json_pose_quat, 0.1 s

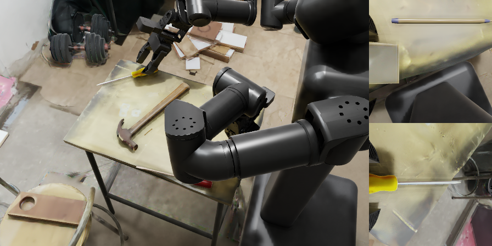R 612 -163 36, 50 39 -78, 62 -78 0, 56. L 181 45 18, -8 -16 -98, -90 43 0, 75. Camera 178 687 1023, 17 -54 -82, -95 -30 0
{"right": {"position": [0.612, -0.163, 0.036], "rotation": [0.108, -0.889, -0.311, -0.317], "gripper": 0.056}, "left": {"position": [0.181, 0.045, 0.018], "rotation": [0.075, 0.534, -0.841, 0.047], "gripper": 0.075}}

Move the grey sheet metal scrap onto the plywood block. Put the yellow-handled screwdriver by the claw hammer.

{"right": {"position": [0.611, -0.162, 0.029], "rotation": [0.108, -0.890, -0.312, -0.316], "gripper": 0.055}, "left": {"position": [0.181, 0.046, 0.010], "rotation": [0.076, 0.533, -0.842, 0.049]}}
